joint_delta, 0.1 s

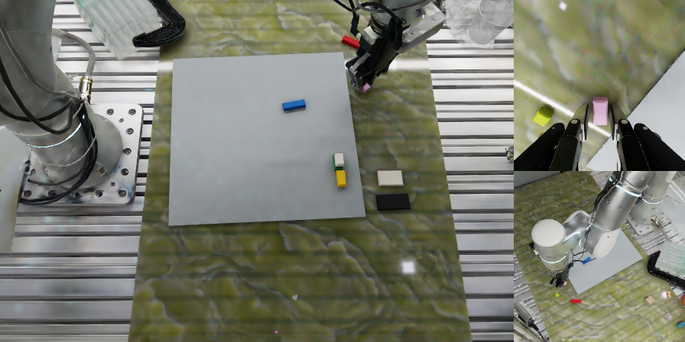R joints 35 -36 -11 109 11 54 73, 584 156 15, 0 0 -100, -82 -57 0, 22. Camera 356 -357 827, 0 36 -93, 100 0 -1

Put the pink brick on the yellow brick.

R500501500501500500499478
